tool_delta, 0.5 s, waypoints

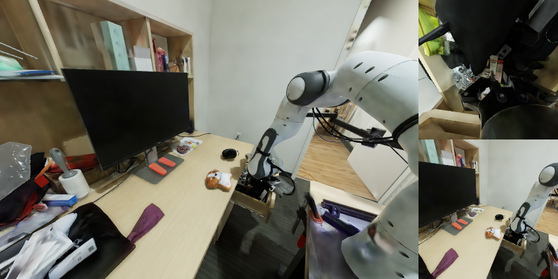R 283 668 694, -10 98 17, -47 11 -88, 31. Camera 520, 2 45 89, 100 -4 0

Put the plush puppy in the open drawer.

R503496373499500499499
